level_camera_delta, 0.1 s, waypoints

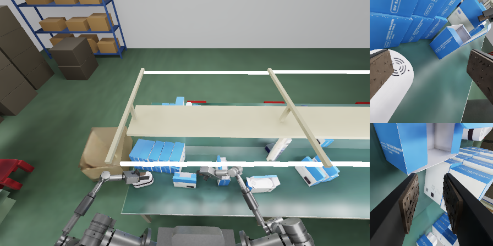R 96 1176 523, -65 69 31, -71 -70 7, 25. L -320 1202 515, 83 48 27, 54 -58 -61, 78. Camera 1364, -1 75 66, 100 1 0

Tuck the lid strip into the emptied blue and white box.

R503486493514514495499 L515502500492491492501
